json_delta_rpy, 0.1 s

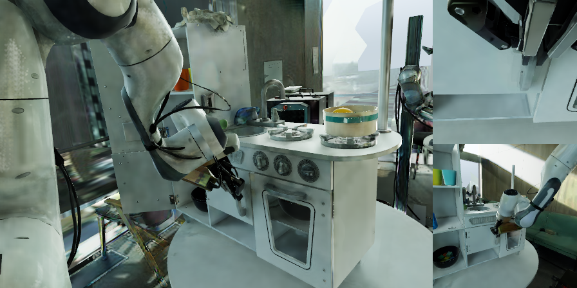R 579 73 -169, 45 -11 -89, -25 -97 0, 13. Camera -65 -387 204, 75 61 -24, 60 -79 -10

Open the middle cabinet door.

{"arm": {"position": {"x": -12.8, "y": 6.3, "z": 0.0}, "rotation": {"roll": 0.1, "pitch": 0.0, "yaw": -3.6}, "grip": 0.00}}
